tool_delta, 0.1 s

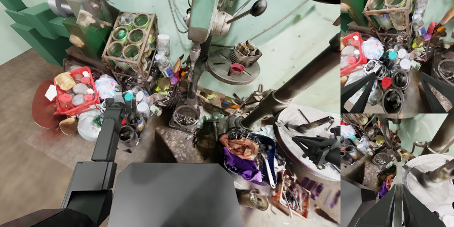R 512 451 143, -26 61 75, 94 1 33, 14. L -254 522 382, -11 56 82, 99 15 3, 99. Base. Camera 935, 0 87 50, 100 0 0

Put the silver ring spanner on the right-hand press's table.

R493505496501499498486
